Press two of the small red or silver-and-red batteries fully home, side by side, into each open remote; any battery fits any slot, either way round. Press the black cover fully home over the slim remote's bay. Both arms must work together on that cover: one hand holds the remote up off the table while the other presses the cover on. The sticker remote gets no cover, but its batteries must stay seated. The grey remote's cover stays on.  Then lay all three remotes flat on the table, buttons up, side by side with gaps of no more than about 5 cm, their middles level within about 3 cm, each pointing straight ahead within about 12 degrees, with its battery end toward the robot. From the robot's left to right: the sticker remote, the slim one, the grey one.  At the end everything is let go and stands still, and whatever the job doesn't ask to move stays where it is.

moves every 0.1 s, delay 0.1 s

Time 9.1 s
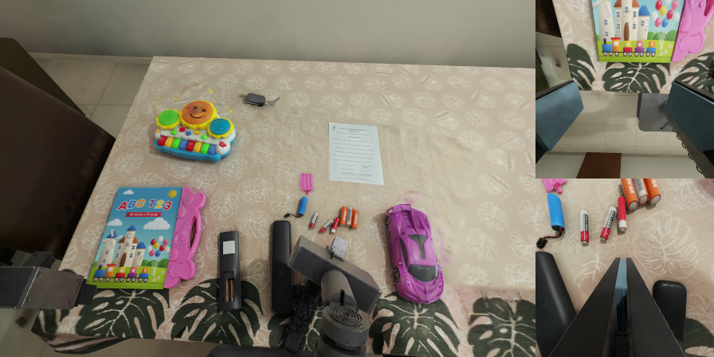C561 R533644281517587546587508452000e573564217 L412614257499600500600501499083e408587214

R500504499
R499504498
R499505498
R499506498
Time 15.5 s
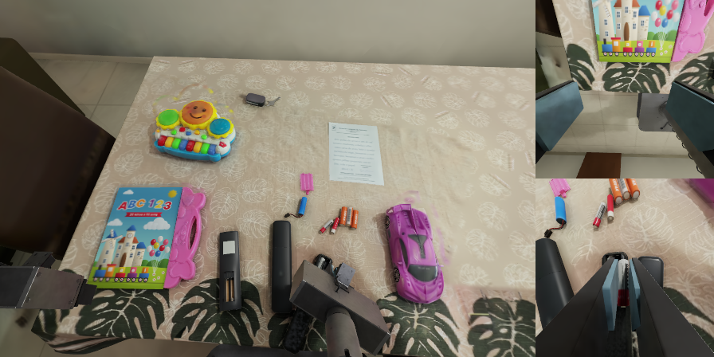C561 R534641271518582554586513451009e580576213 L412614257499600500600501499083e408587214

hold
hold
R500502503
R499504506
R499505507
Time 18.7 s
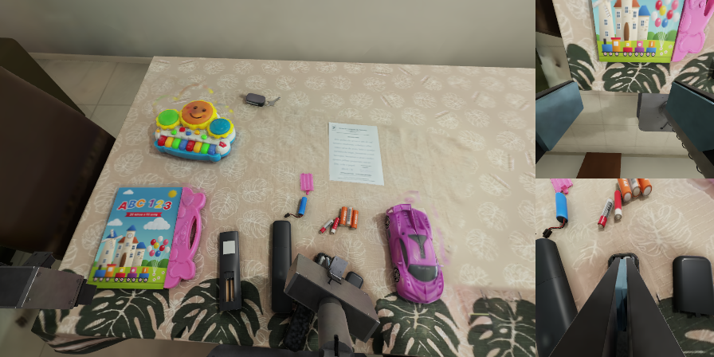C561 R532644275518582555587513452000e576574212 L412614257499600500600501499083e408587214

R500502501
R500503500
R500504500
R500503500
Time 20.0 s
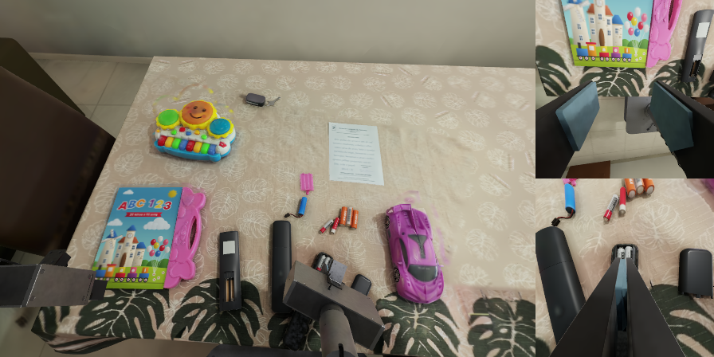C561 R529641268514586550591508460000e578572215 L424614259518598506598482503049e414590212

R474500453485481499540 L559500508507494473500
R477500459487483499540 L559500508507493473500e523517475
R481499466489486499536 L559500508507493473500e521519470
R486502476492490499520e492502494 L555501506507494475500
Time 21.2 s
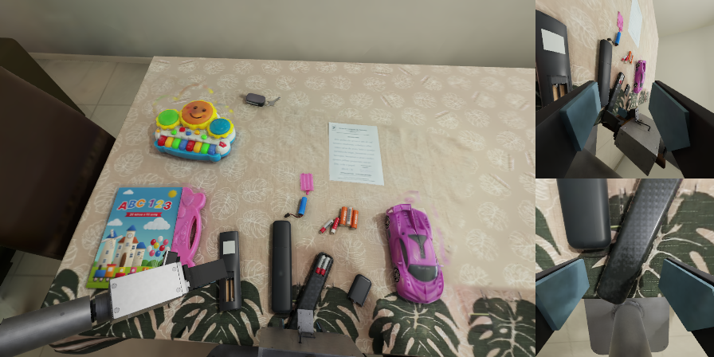C561 R515645244502596526600500493067e575573212 L477613266580549535550413507047e434604186

hold
hold
R500505501
R501510502500501500500
R502512502499502500500
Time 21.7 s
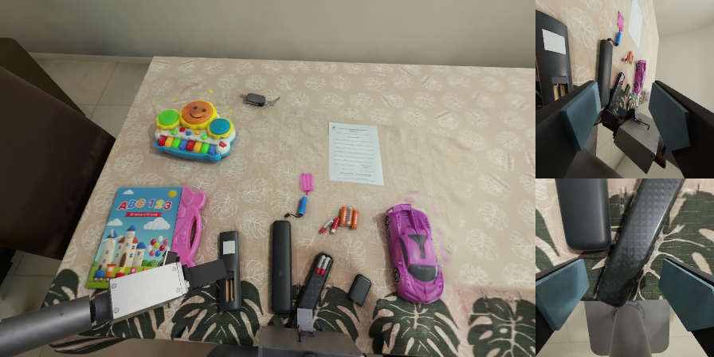C561 R515646244502596526600500492067e575573212 L477613266580549535550414507047e433604186

R501512502499502500500
R501507501
hold
R500500500500501500460
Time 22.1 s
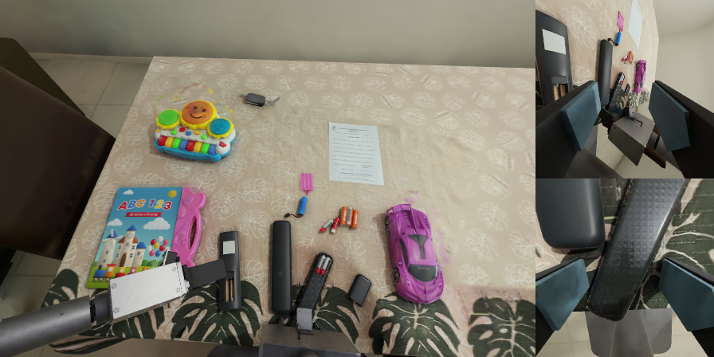C561 R515650244503597525600500491067e574573211 L477613266580549535550414507047e433604186

R500500500500501500460
R500499501500500500460e501504497
R500500500500500500463e501505497
R500500500500500500463e501504497
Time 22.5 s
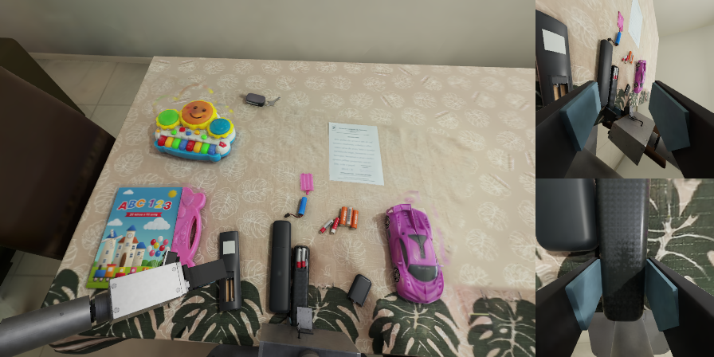C561 R516650245503597525600500490037e574573212 L477613266580549535550414507047e433604186

R500500500500500500463e501504498
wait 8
R501489500
R500479500
R503471502501497502490 L512497495501500497500e491505490
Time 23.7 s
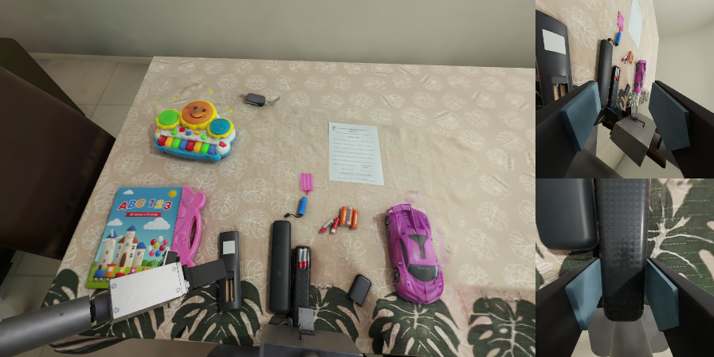C561 R516648244503597525600499490037e576572213 L477613266580549535550414507047e433604185

R508468502501493504490 L524495491502499495500e494508482
R518466504501487507490 L537494483502499492500
R524464505501482510490 L548490481503498489500
R529464506502481510490e560509510 L552489480503497488500
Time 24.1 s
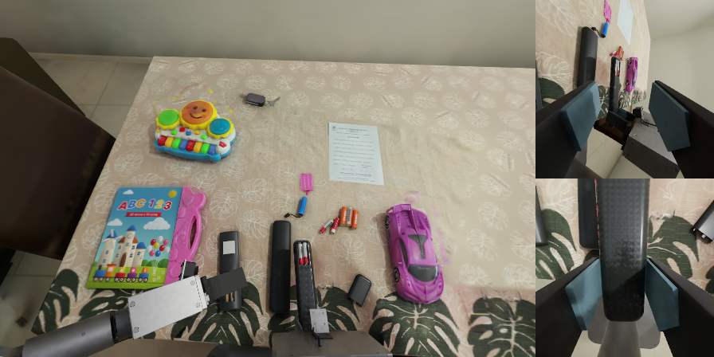C561 R520634244491596526600507506037e588571219 L489611262584540538541409505047e435606177

R529464506502481510490e557511502 L552490480502498488500e519501464
R525469503501483510490 L547495490501499491500e503503479
R523472504501485508490 L541504497500500496500
R518479503501489506490 L529505505
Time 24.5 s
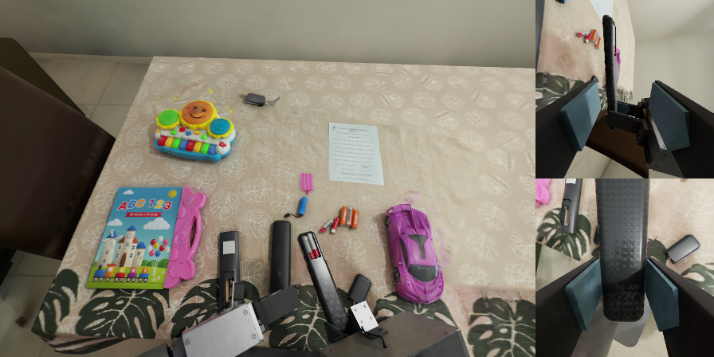C561 R531619246471593522592521534037e610573222 L509608256587526542527404503047e443607166

R513484504501493505490e517509493 L521505506e493502508
R506493502500496502490e505511493 L510502504e491503506
L502502500
hold
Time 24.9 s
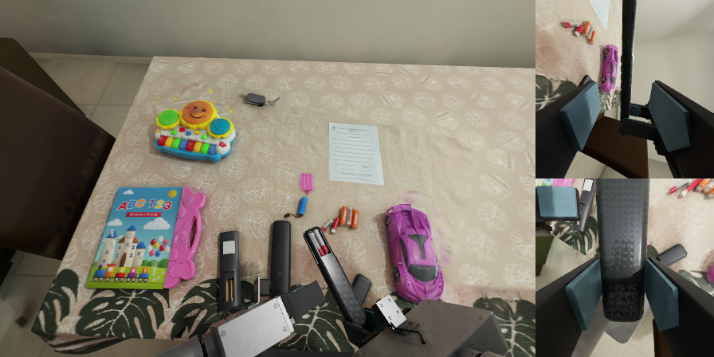C561 R536614247464591520587526542037e618574220 L517609258587525542526404504047e443607168

hold
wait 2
L508502503
L516504507501500500500
L519505508e494501510
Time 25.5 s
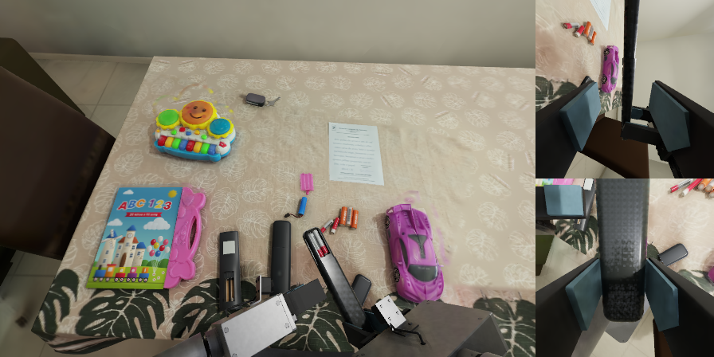C561 R536614247463591520587526542037e618574220 L519610259587526542527404504047e444607169

L520505508501500500500e490502512
L517506507
L515504507501500500500
L509502504e495500506
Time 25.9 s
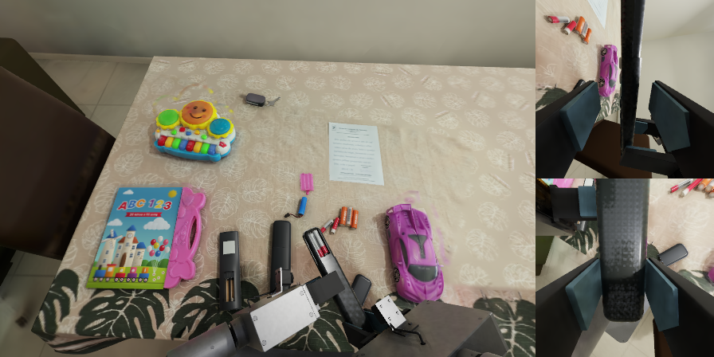C561 R536614247463591520587526542037e618574220 L526612262587525542526404502047e443606173

L503500501e492502504
L499501500501500501460
L500500500500500500460
L500500499500500500468
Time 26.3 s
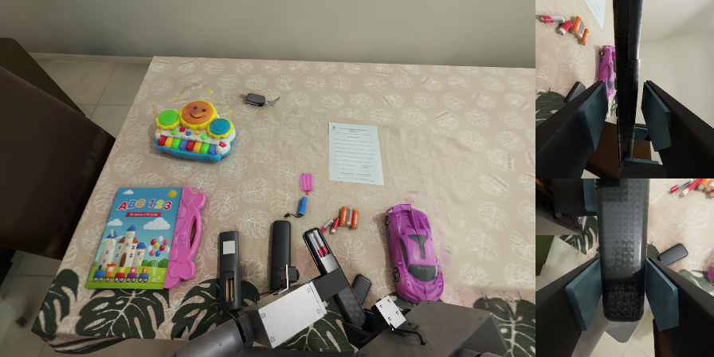C561 R536614247463591520587526542037e618574220 L528612263587524543526404501024e442606174

L500500500500500500485
L500501500500500500486
L500500500500500500486
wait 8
R500500500500500500517
R500499500500500500517
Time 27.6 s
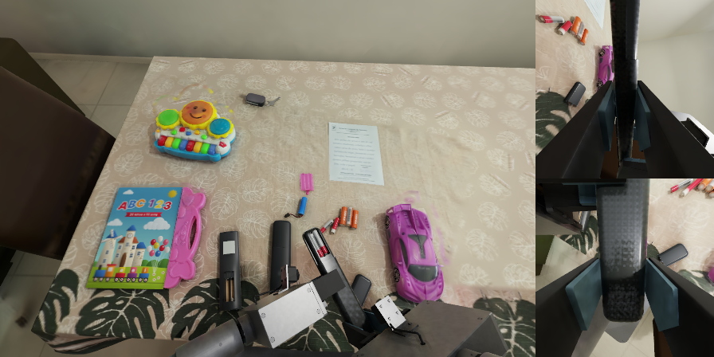C561 R536614247463591520587526542039e618574220 L528612263587524543526404501016e442606174

R500500500500500500513
hold
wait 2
R503489500
R506479500
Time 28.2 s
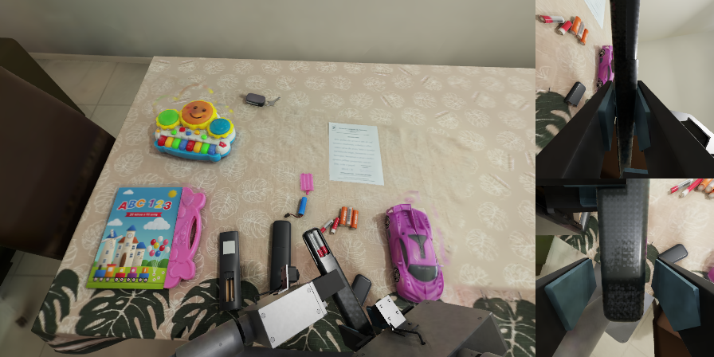C561 R536613247464591520587525543053e618574220 L528612263587524543526404501016e441606175

R515482501e505503498 L490499500
R523489501e511510492 L480498500e465507508
R526500501500503500500 L467497500e451508509
R528508503500505499500 L459497499
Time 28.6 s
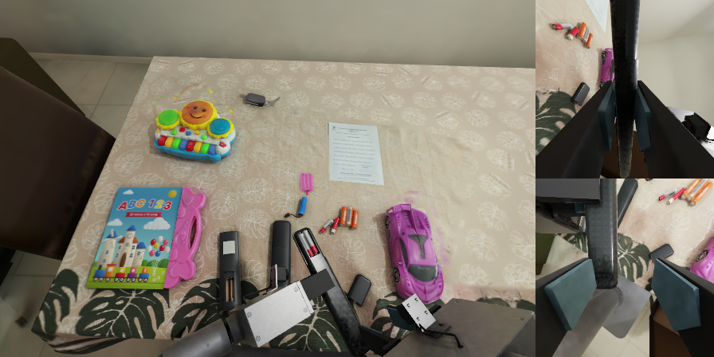C561 R543607247464591521587525542053e620574220 L522612263587525543526404502016e434608176

R521520507498513497500 L462497501
R514528513496521495500e487519488 L467497501
R507533514495525493500e474519490 L475498500
R500534514495528493500 L481498500e478499501
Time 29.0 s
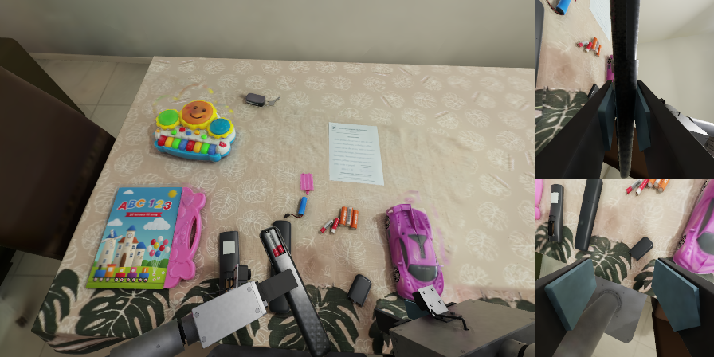C561 R551616252475593525596521519053e621579216 L507610263587525543527404501016e419609177

R499535515496528493500 L491499500e486499502
R500535515496527493500 L498500501
R500533515495526493500
R499530514496525494500
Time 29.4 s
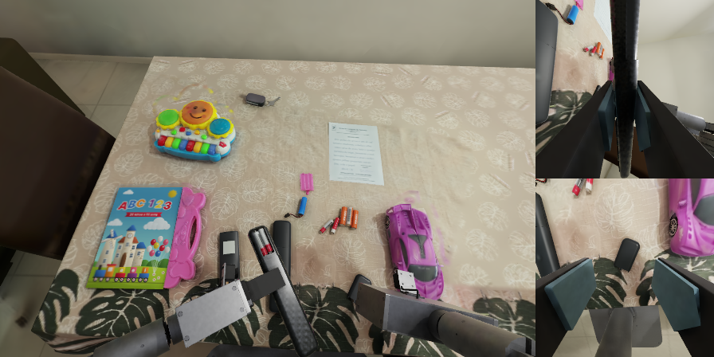C561 R552631259496597525596510476053e608582215 L503610263587525543527404501016e414609177

R499525511497521495500
R499521508497517496500
R499516506498511497500
R500513504499506498500
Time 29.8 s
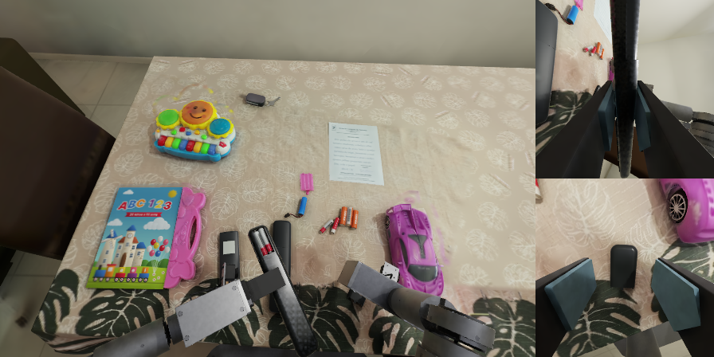C561 R552642263509598519586502448053e597581214 L503610264587525543527404501016e414609178

R500512502
R500513500
R500508500
R500502499e502497503
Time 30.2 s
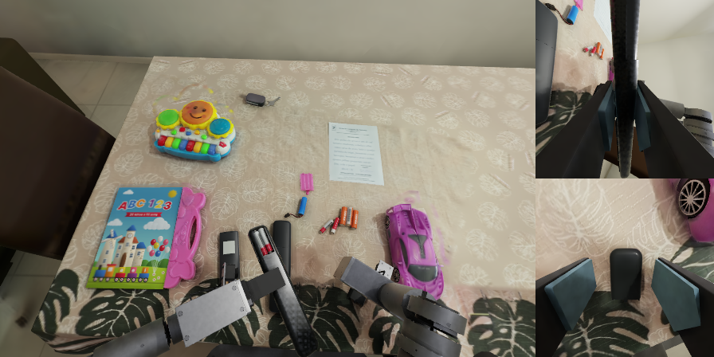C561 R552646264511598518584501445053e595581214 L503610264587525543527404501016e414609178

Re502497503
R501499502
hold
hold
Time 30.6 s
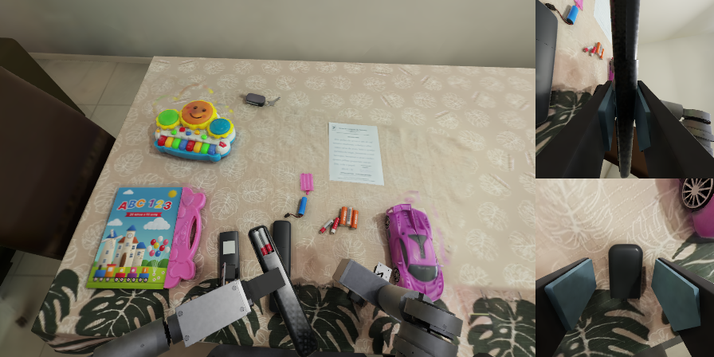C561 R552647264511598518584501445053e595580214 L503610264587525543527404501016e414609178

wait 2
R501504500
R501508500
R502509499499501499500
R502509499
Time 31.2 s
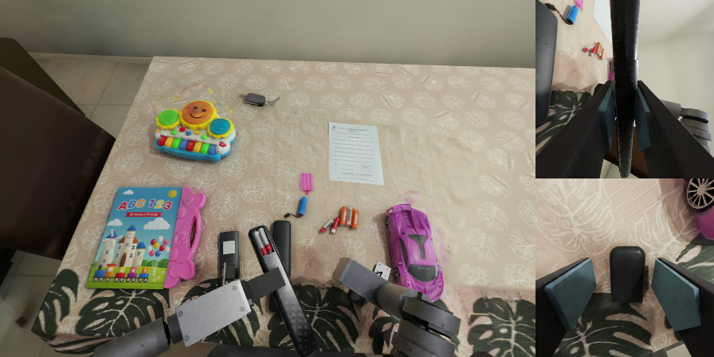C561 R552648264511598518583501445053e595581214 L503610264587525543527404501016e414609178

R500505500
Re503498503
R500500500500500500460e504497503
R501499501501500500460
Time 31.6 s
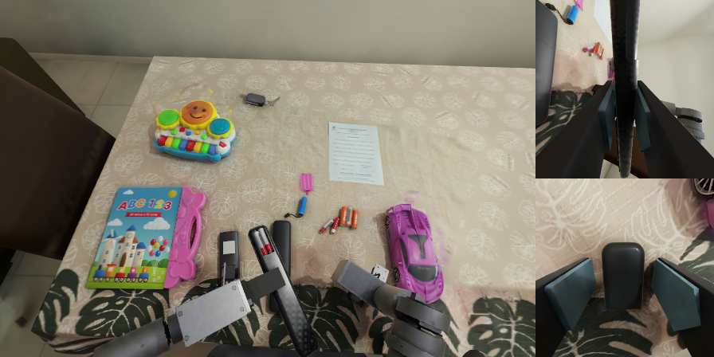C561 R552651263512598517583499444046e594581214 L503610264587525543527404501016e414609178

R500499501500500500461
R500500500500500500463
R500500500500500500463
R500500500500500500463
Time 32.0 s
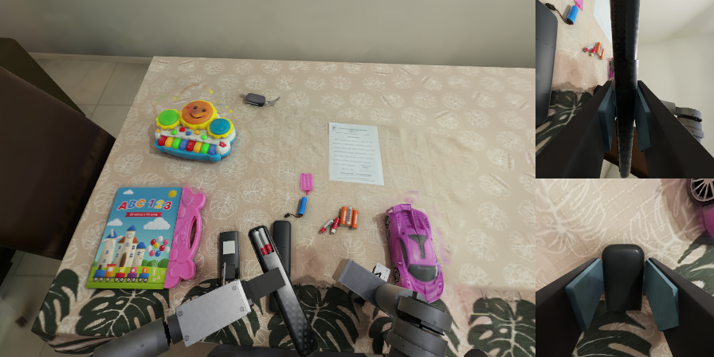C561 R552650264512598517583500444037e595580214 L503610264587525543527404501016e414609178

hold
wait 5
R500489500
R500479500
R500470505501492503490
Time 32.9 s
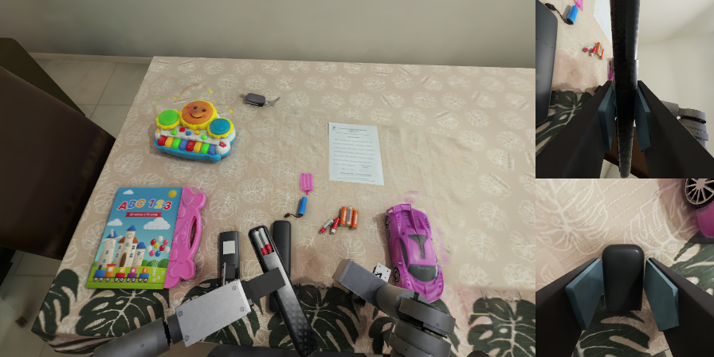C561 R552647263512598518583499445037e596579215 L503610264587525543527404501016e414609178

R501464509502484505490
R504459514503478506490
R503457516504474507490
R504456517504474507490 L510501500
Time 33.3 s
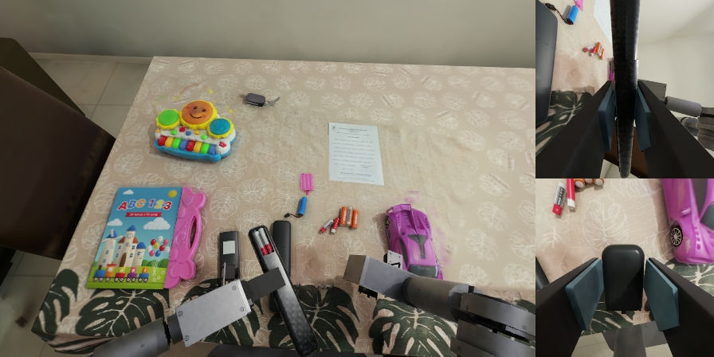C561 R552632267499598522595508470037e605576220 L503610264587525543527404501016e415609178

R504456517504474507490 L521502500
R500456516504473507490e516489507 L532502499
R496457515504473507490e507490506 L537503499
R480463510503476507490 L537503499
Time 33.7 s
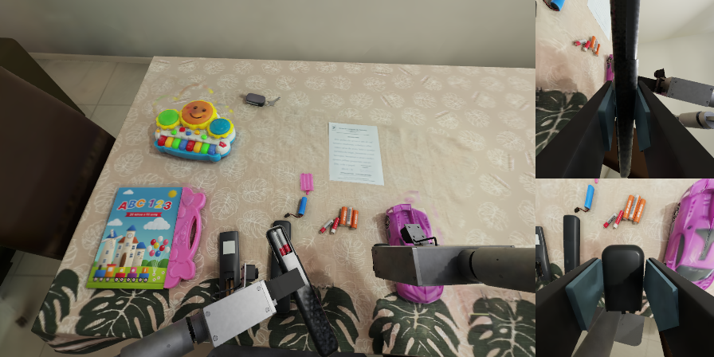C561 R553613274480595523598518512037e614569224 L513611263587525543527404501016e422609178

R469468506503479506490 L534503500e518497506
R467478501502485504490 L527502500e508497508
R470486498501491503490e474499501 L520501499
R473494494501495502490e473506497 L510500499
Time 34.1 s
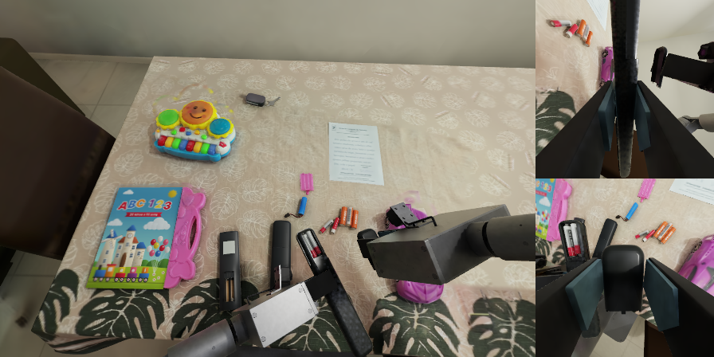C561 R542601277467592519589524538037e610563227 L526613263587525543527404502016e430608180

R473500490 L502499500
R479502491 Le488500507
R483502492 Le486500508
R491502495
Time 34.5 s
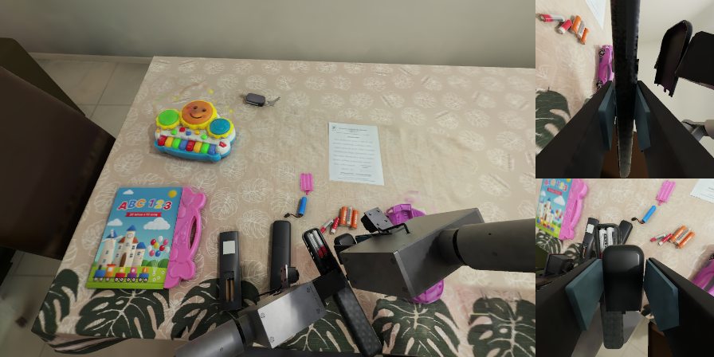C561 R532601273465592519588526541037e602564226 L528612263587524543526404502016e430607181

R497501498
hold
hold
hold
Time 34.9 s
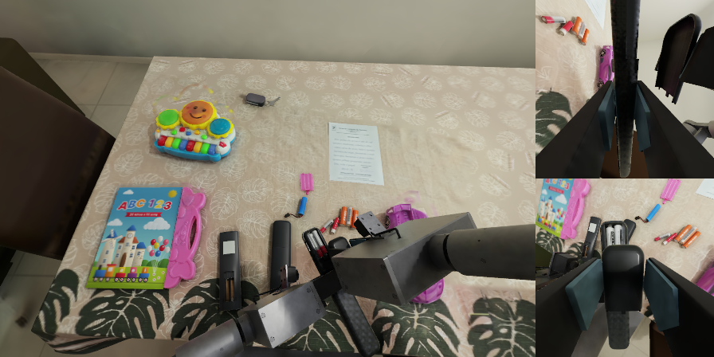C561 R530601273465592519588526541037e600565226 L528612263587525543527404501016e429607182

hold
hold
hold
hold
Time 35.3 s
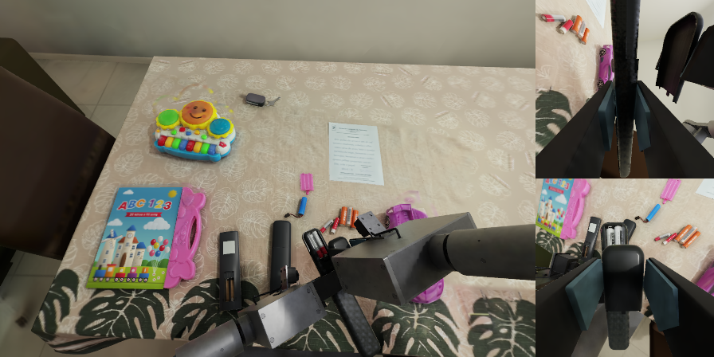C561 R530601273465592519588526541037e600564226 L528613263587525543527404502016e429607182

R493503506499499499490
R485507511
R482508512
R483509512499500499490
R488510507
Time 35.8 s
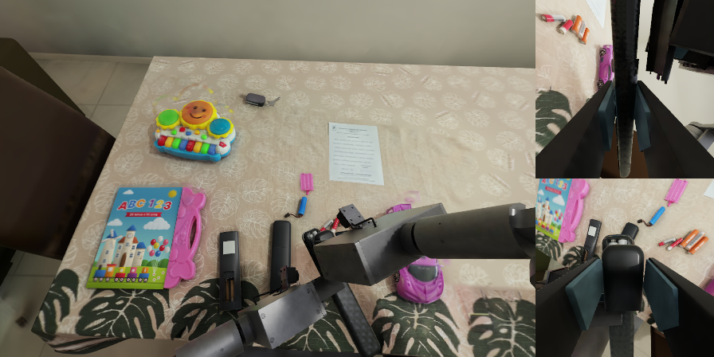C561 R525605277465592517588525540037e595562226 L528613263587525543527404502016e429607182

R493510502
R497509500
R498509499
R498508499
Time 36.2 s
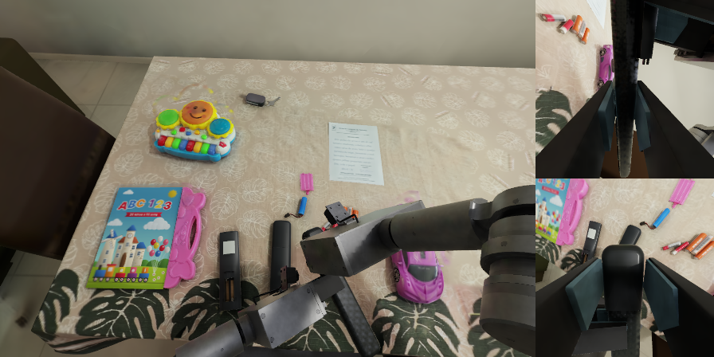C561 R522608279466592517588525540037e591561226 L528613263587525543527404502016e429607182

R498508499
R498508500
R498508500
R499505499
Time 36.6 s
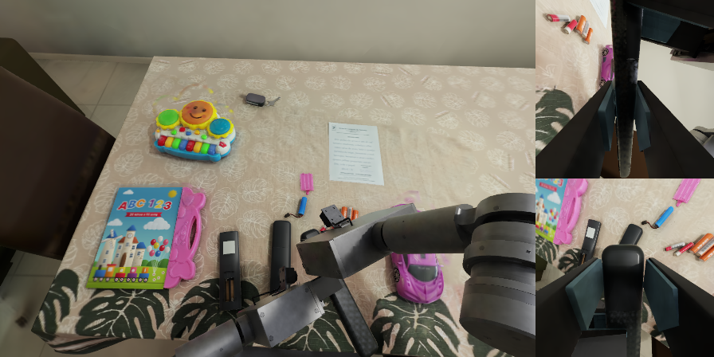C561 R520611279465592517587525542037e590562225 L527614263587526543528404503016e428607182

R500502499
hold
hold
R500501500499500500522
R500501500499500500522
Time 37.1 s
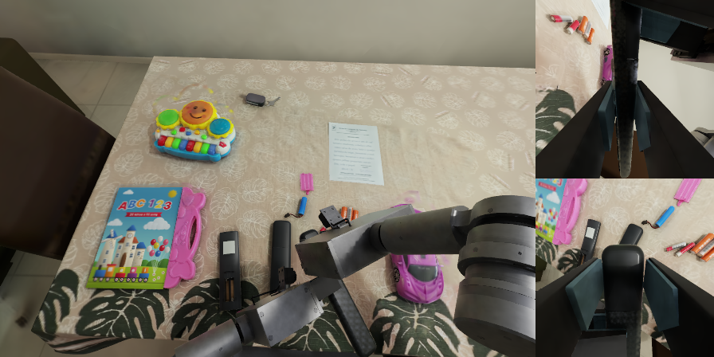C561 R520611279466592517588525541039e590562225 L527615263586527543528404503016e428608182

R501501500500500500517
hold
L500503500
L500502500
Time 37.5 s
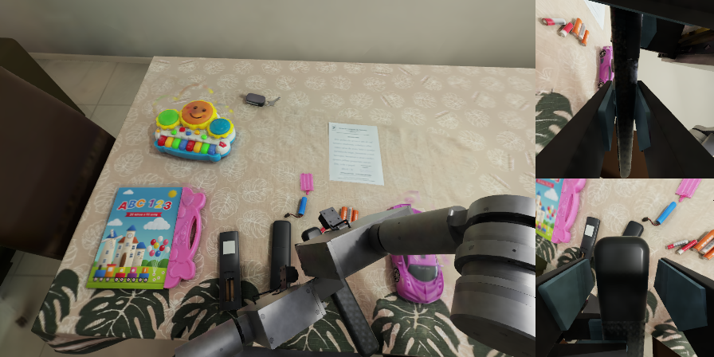C561 R520612278466593516588525541058e590562225 L527613263587525543527404500016e428607182

R504488499
R508476499
R516471490
R524470478501501501500
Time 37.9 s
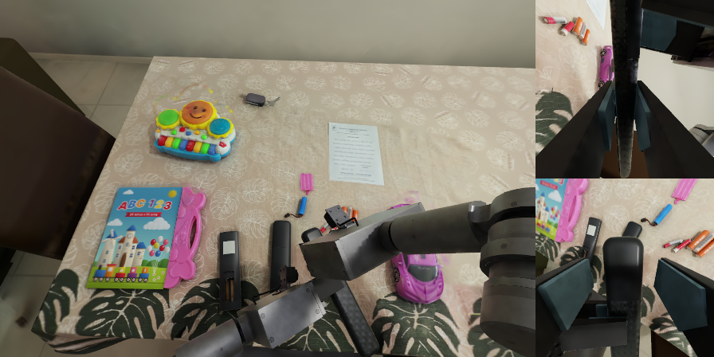C561 R523606277466593516588525541058e592562226 L528613263587525543527404501016e428607182

R529470471502501501500 L500501500507502503490e487499508
R532471467502500501500 L500500500514504507490e482498512
R528474470502500502500 L499502500524507513490
R525477474e510512495 L500501500532509517490
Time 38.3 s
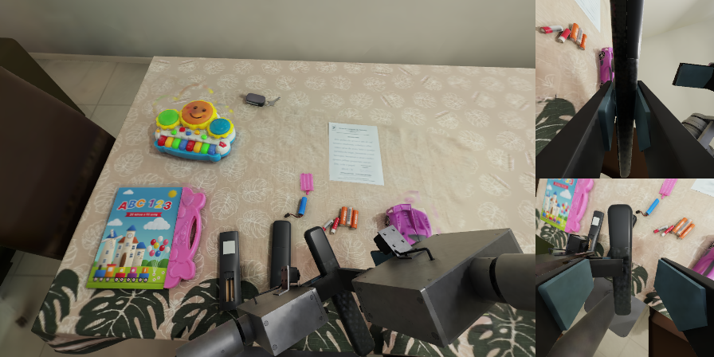C561 R535593264465592518588525541058e603565226 L528612263587524543533407485016e424607186

R519483481502500501500e503510495 L500501499541512521490
R511488486 L500500499547514524490
R506494493 L499501500549514526490
R502498498 L500501500549515526490
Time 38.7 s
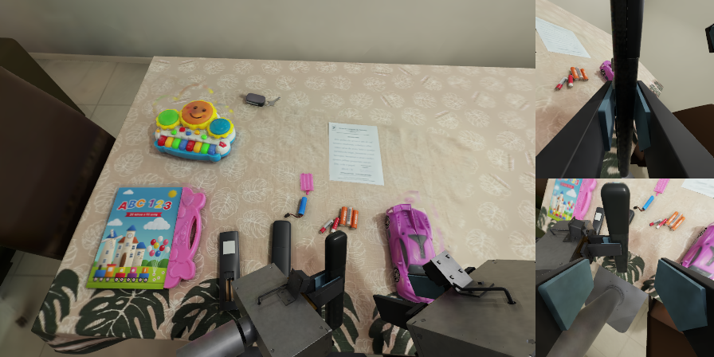C561 R541587256464591520587525542058e606568225 L528612263587524543549451428016e416604193

R500500500 L500501500549515525490
L499501500549514525490e493494509
L499501500549514525490e495495507
Re495504498 L500500500548514525490
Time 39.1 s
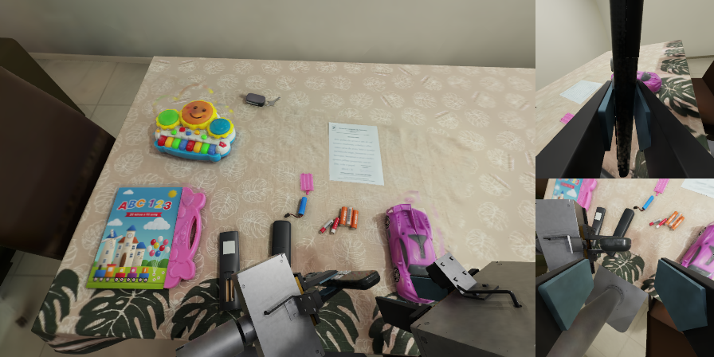C561 R542587256464591520587525542058e606568225 L528612263587525542534533412016e411600200

Re495504498 L500501500546513524490
L500500500543513522490
L500501500537511520490
L500500501533510517490
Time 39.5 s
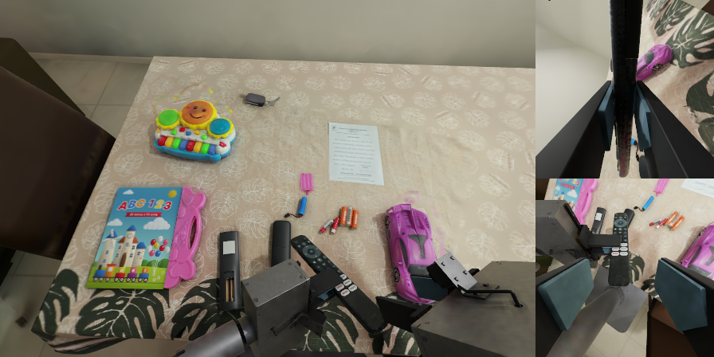C561 R542587256464591520587526542058e605569224 L528612263587525542498588453016e408597204

R496512498 L500499500527508513490
R491525497 L499500500522506511490
R487534495501500500500 L500501500516505509490
R486538494 L500500500511503506490
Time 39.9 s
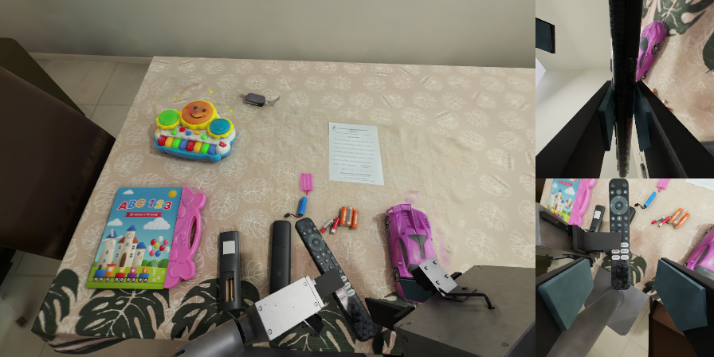C561 R539593255463591521587526541058e605573222 L528612264587525543476597491016e408597205

R489531494 L500500500505501502490
R492522496
R496511498
R499503499
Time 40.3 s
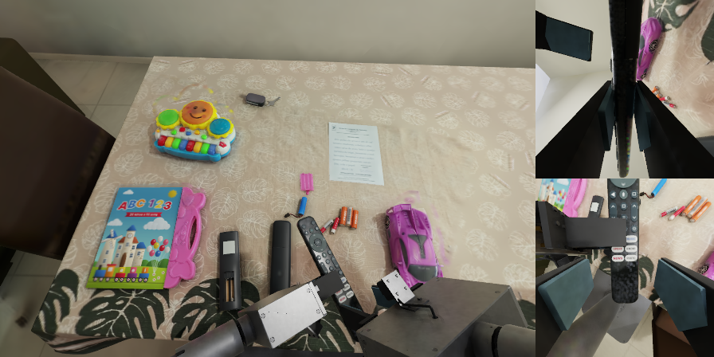C561 R535604254463590521587526541058e604580217 L528612263587526543473596498016e408597204

hold
hold
R498510500500499500500
R496520499499498500500
R495521499
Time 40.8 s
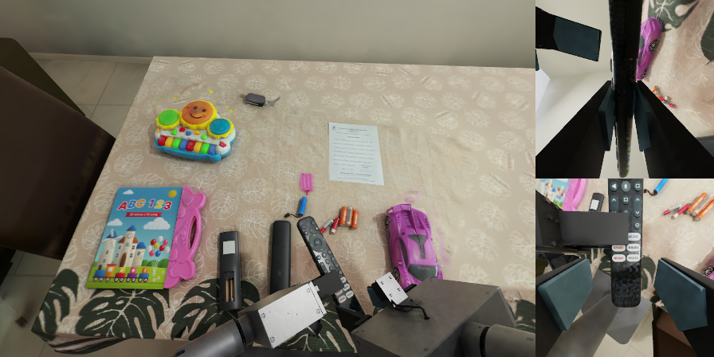C561 R533607253463590521587526543058e604581216 L528612263587526543473596498016e408597204

R495517501
R497509501
R500503500
R500500500500500500460
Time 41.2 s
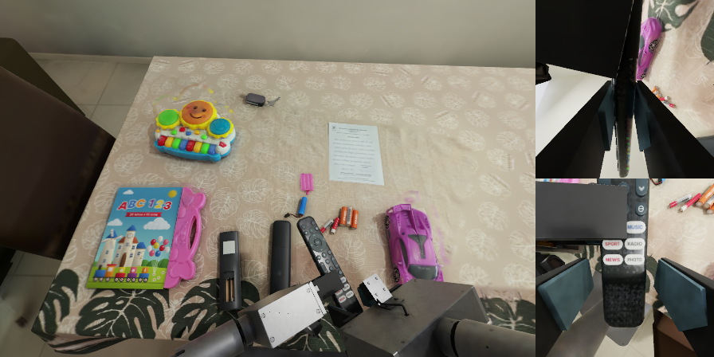C561 R532613254463591520587526543058e604583214 L528612263587526543473596498016e408597204

R500500500500500500460
R500500500500500500460
R500500500500500500462
R500500500500500500462
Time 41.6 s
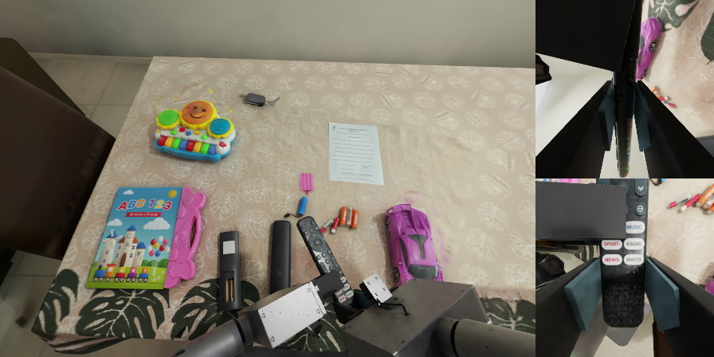C561 R532613254463591520587526543038e604583214 L528612263587526543473596498016e408597204

R500500500500500500462
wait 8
L500500500500500500527
L500500500500500500527
L500499500500500500518
hold
